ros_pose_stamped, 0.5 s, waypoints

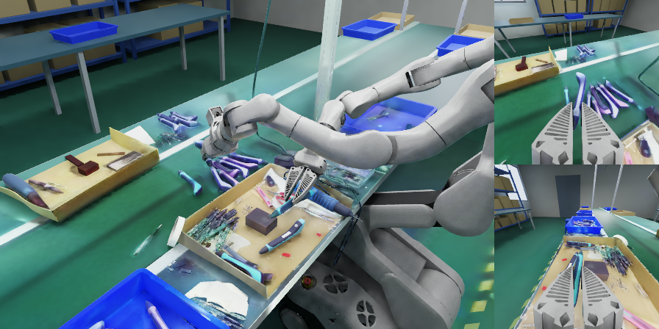R 432 365 90, -9 88 -47, 100 10 0, 17. L 741 385 131, 64 -30 -71, -42 -91 0, 18. Camera -33 1182 792, 52 -67 -53, -79 -61 0
right_pose: {position: {x: 0.4317, y: 0.3647, z: 0.0896}, orientation: {x: -0.576, y: -0.636, z: -0.345, w: 0.381}}
right_gripper: {position: 0.0175}
left_pose: {position: {x: 0.7411, y: 0.3850, z: 0.1313}, orientation: {x: 0.901, y: -0.201, z: 0.374, w: 0.083}}
left_gripper: {position: 0.0185}

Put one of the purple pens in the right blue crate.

right_pose: {position: {x: 0.4278, y: 0.3675, z: 0.0601}, orientation: {x: -0.580, y: -0.630, z: -0.348, w: 0.381}}
right_gripper: {position: 0.0000}
left_pose: {position: {x: 0.7416, y: 0.3855, z: 0.1321}, orientation: {x: 0.902, y: -0.200, z: 0.373, w: 0.082}}
left_gripper: {position: 0.0000}
